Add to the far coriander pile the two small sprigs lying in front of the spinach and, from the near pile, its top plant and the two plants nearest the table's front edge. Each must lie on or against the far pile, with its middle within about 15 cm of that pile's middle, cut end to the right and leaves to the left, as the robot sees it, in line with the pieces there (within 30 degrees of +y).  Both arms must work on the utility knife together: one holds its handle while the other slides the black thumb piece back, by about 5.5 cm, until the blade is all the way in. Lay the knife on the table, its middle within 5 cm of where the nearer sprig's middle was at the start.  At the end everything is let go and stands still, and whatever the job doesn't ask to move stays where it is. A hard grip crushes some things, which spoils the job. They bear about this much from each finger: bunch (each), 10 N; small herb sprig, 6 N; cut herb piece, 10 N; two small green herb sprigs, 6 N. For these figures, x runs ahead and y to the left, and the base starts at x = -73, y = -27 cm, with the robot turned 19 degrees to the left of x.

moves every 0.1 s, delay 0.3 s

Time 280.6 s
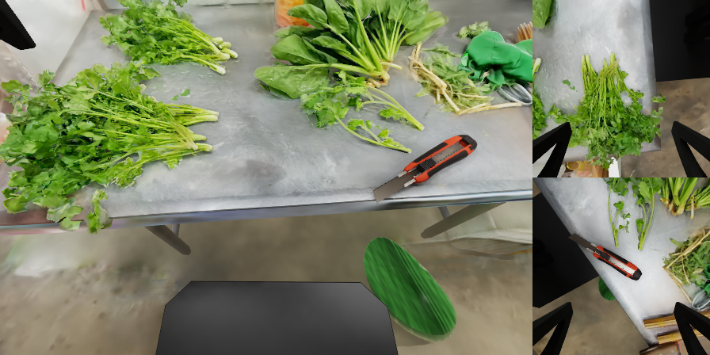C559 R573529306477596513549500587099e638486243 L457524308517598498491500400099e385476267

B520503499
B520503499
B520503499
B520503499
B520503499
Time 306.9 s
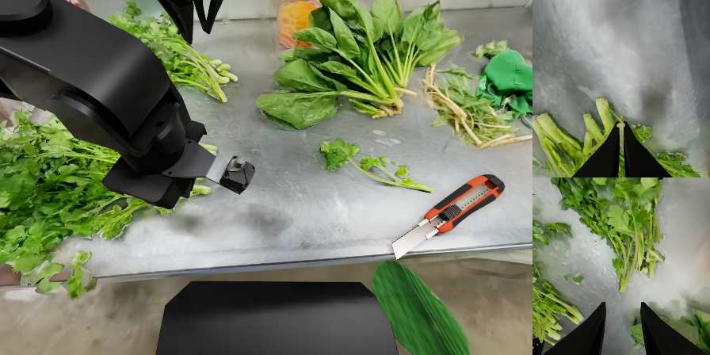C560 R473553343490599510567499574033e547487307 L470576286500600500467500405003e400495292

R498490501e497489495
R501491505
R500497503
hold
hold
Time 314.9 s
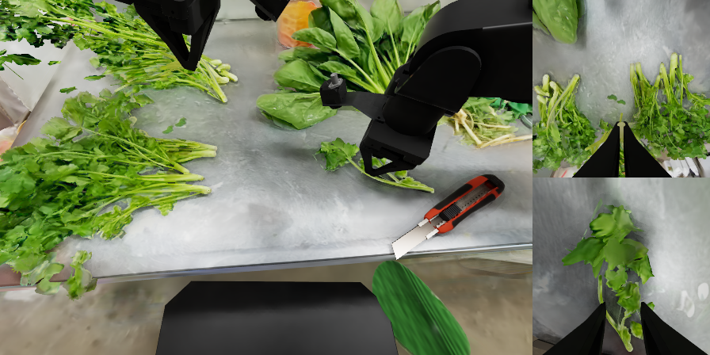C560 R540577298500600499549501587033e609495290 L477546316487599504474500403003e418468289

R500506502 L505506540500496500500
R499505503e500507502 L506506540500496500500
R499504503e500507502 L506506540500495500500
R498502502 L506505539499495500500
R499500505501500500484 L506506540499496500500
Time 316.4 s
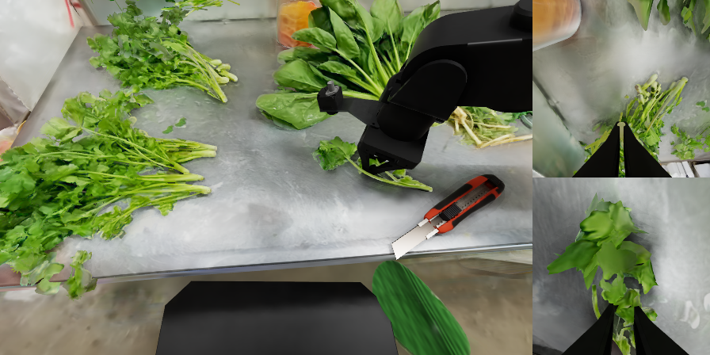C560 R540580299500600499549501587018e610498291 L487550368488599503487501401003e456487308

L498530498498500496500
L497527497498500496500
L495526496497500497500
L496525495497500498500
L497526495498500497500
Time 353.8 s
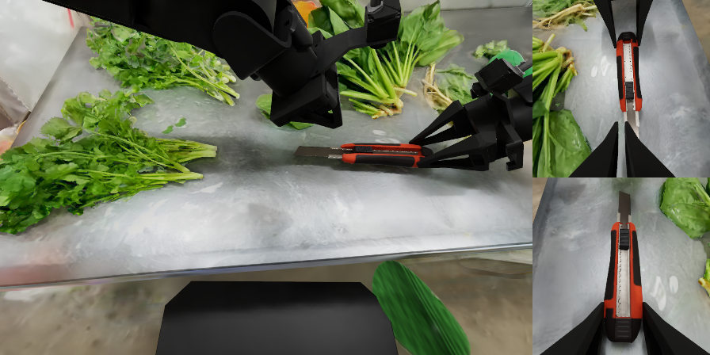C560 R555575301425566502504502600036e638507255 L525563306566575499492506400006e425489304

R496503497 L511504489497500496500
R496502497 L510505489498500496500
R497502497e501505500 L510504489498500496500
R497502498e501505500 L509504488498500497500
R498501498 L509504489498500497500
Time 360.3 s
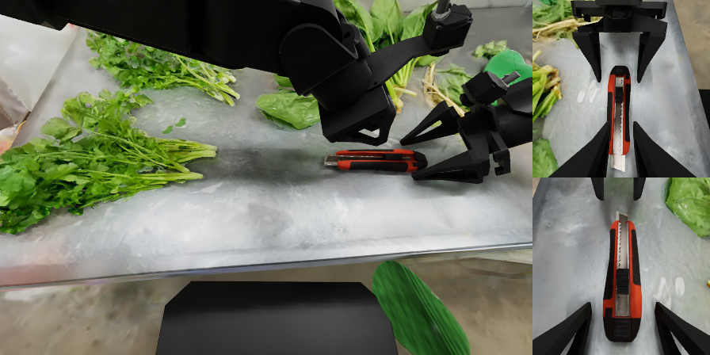C560 R554577301426567502502500600062e638509256 L535562300565576498499498400023e431499309

R508486503 L466494496500498509500
R510485504 L464498497500498510500
R511486505501503501500 L464501495499498510500
R514480505 L463503496499497511500
R519475506501503500500 L463503496500498511500e478497486
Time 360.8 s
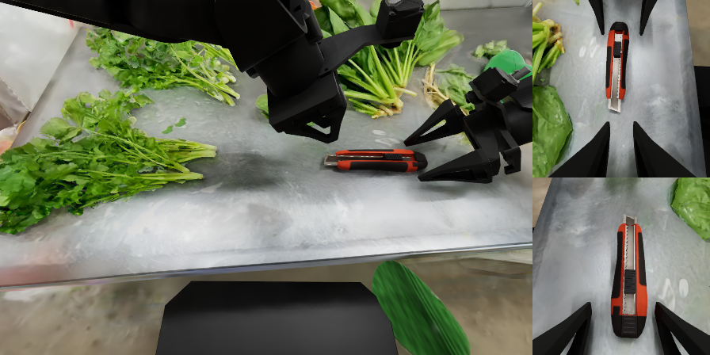C560 R555575299426567498499501600062e638508255 L518559299551586500503498400023e420493303

R521473510503504500500 L464503496499498510500e478500486
R522471509503504501500 L466502496499497508500
R524468507502503501500 L465503496499498509500
R526466509503504500500 L464502496500498510500
R523470510503504500500 L464504498500497511500
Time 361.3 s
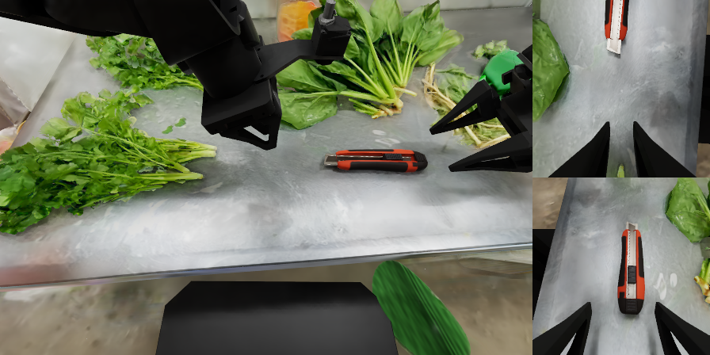C560 R560566298426567497498503600062e640505249 L499561298534594500508498400023e409489296

R520474508502504501500 L464504497500498511500
R518477507502504501500 L465504498500497510500e483501486
R514486506502503501500 L467507498500497509500e483504487
R509493505501503501500 L473510497500498507500
R506498504500503501500 L477512496499499506500
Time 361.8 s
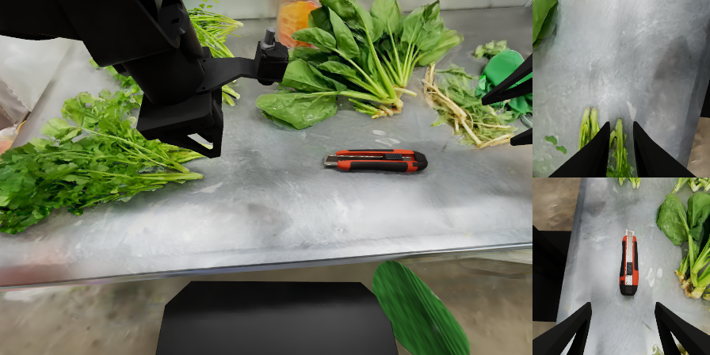C560 R568552299426567498499501600062e642503242 L481563296515599500512498401023e400487289

R505497503 L484508497499499504500
R505497504 L488509498499499503500
R505497504 L491510499
R504498503 L491510498499499503500
R502498501 L492510498499499503500
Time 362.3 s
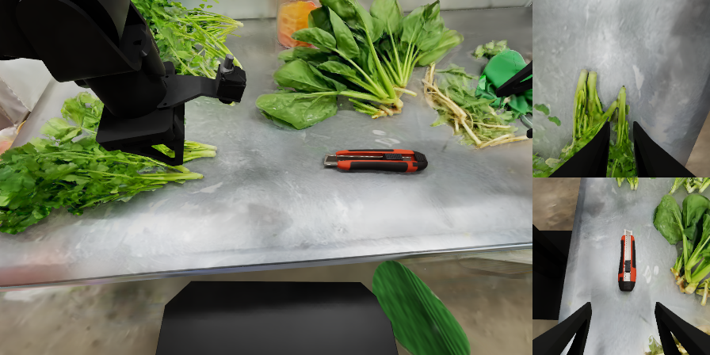C560 R570551299426567499499501600062e642502240 L469566296505600501516500401023e394489284

L494510497
L494509497
L493509497498499502500
L493509497
L496508498
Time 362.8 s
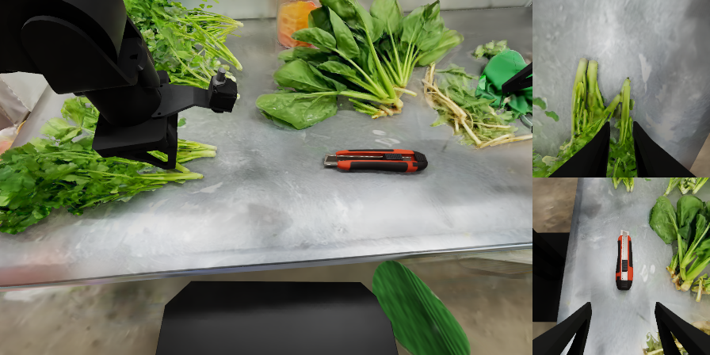C560 R571550300425567501501500600062e642502240 L466569296502600502516502401023e393490284

L498506498
L499504498
L499504499
L499504499
L499504499
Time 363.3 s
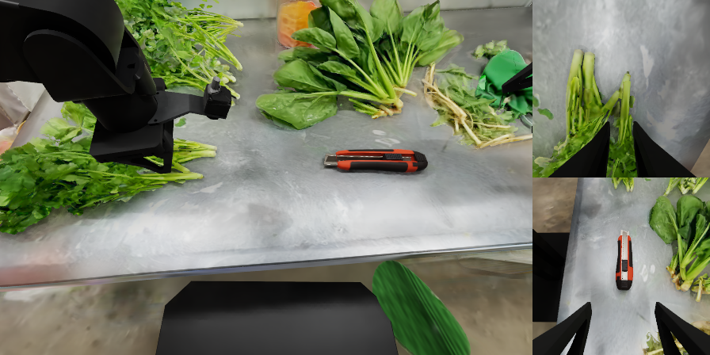C560 R571550300425567501501500600062e642502239 L464571295500600501517501401023e392491283

L499503499
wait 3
L499507500
L499513500
L498514499
L499511500
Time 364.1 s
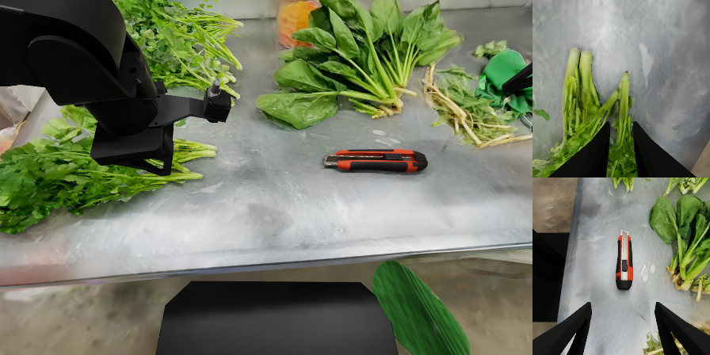C560 R571550300425567501501500600062e642502239 L463572295500600501516501401023e393492284

L500508501501500501500e497514503
L500508501e497515503
L503506500
L502504504
L502505503
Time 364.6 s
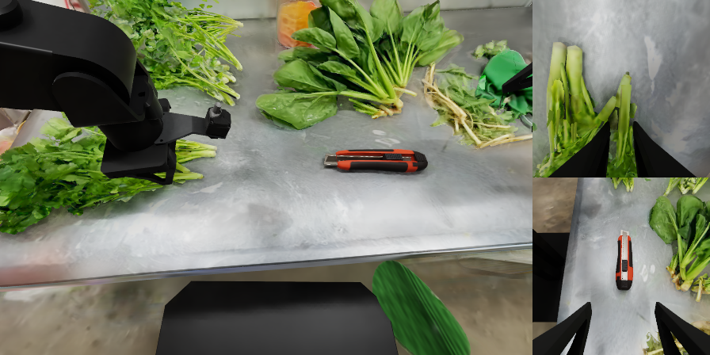C560 R571550300425567501501500600062e642502239 L462578294498600500516500401023e393496286

L501504502
L502502502
L502502502
L501502502500500499484e498507500
L501502502500500499484e498506500
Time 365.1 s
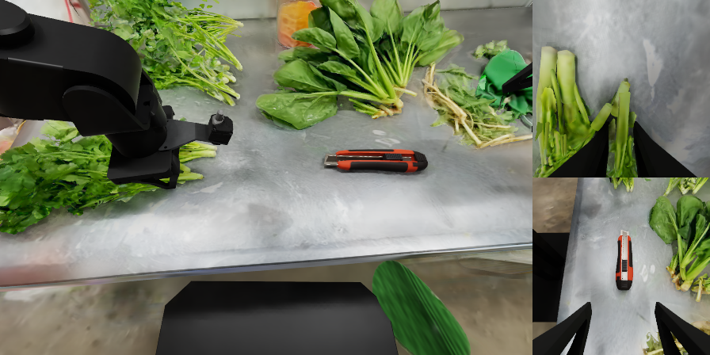C560 R571550300425567501501500600062e642502239 L462580294498600501515501401023e392499286

L500502504501498499492
L499501507501497500500
L499501507
L499501507
L500501507
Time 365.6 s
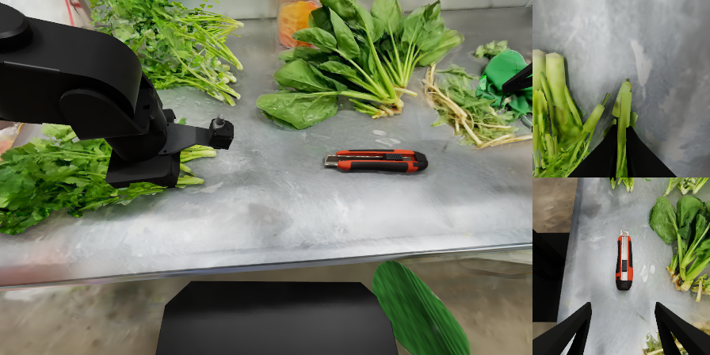C560 R571550300425567501501500600062e642502239 L463580293499600500513500401007e392499286

L499501507
L499501507
L499501507
L499501507
L499501507
L500501507
L499501507
L499498507
L500495507
L500489507501497501500
L499483507501498503500
L502468508502499505500
L503458509502500507500
L507452510504502506500
L507451507503501505500e516452490
L505449508503501504500e515449485
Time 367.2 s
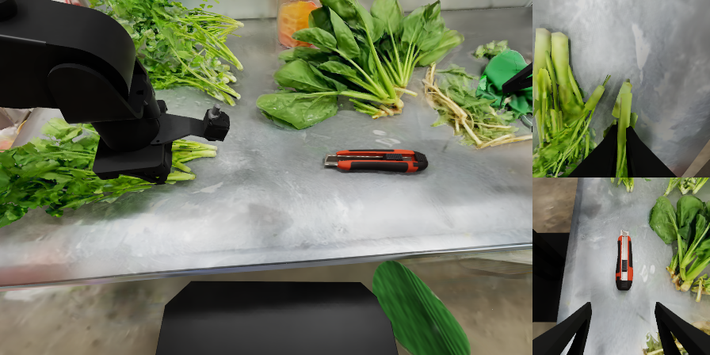C560 R571550300425567501501500600062e642502239 L461574292492600496517497402007e392495285

L501448511504501506500
L502455509502499504500
L505458508503499503500
L506471508504500501500e512472488
L506486507503500500500e510480493
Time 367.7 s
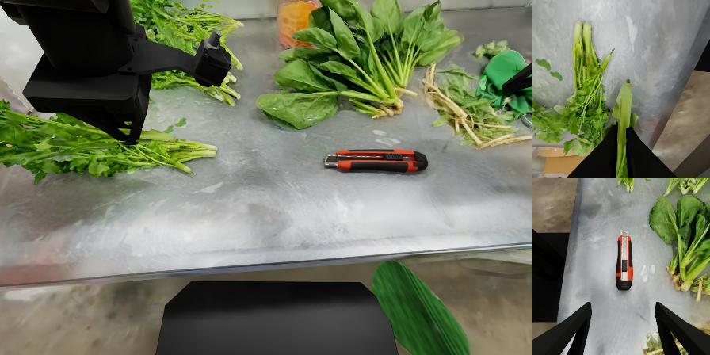C560 R571550300425567501501500600062e642502239 L461552293481598495516498401007e397477280

L501494504
L503497502
L503497502
L503497502
L502497502
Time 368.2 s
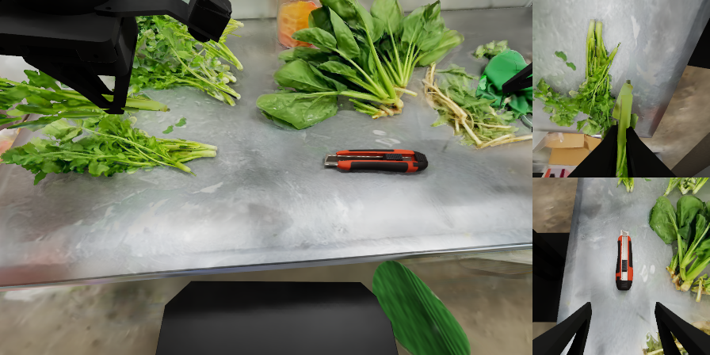C560 R571550300425567501501500600062e642502239 L462543294480598498515501401007e399470276

L501498501
L501498501
hold
hold
hold
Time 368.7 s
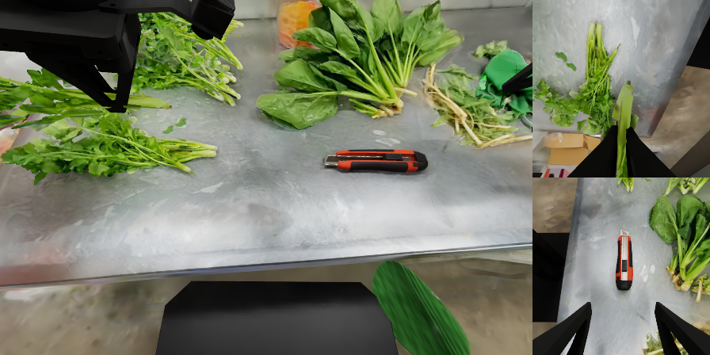C560 R571550300425567501501500600062e642502239 L462543294480598498516501401007e400469276

hold
hold
hold
hold
hold
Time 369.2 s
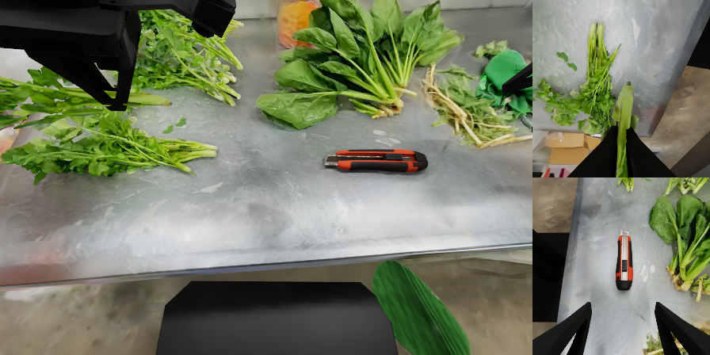C560 R571550300425567501501500600062e642502239 L462543295479598498516501401007e400469276

hold
hold
hold
hold
hold
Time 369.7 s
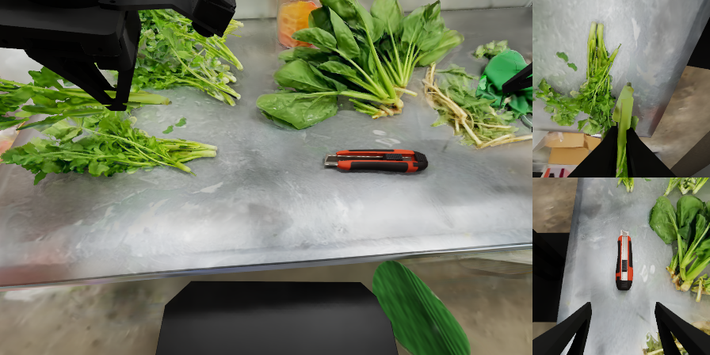C560 R571550300425567501501500600062e642502239 L462543295479598498516501401007e400469276

hold
hold
hold
hold
hold
